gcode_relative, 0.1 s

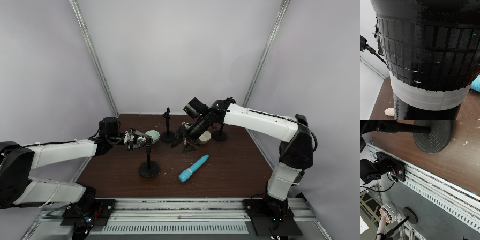R 159 7 239, -23 63 -74, 4 -75 -66, 58. L 215 153 225, 0 -99 -10, -79 6 -62, 38. Camera -187 11 670, 79 -2 -62, -1 -100 2

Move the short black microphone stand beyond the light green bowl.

T1 G91 G1 X-0.1 Y-1.2 Z-1.4 A0.0 B-0.6 C1.1 S58.1
T2 G91 G1 X2.8 Y4.3 Z1.2 A0.3 B0.6 C1.0 S0.0
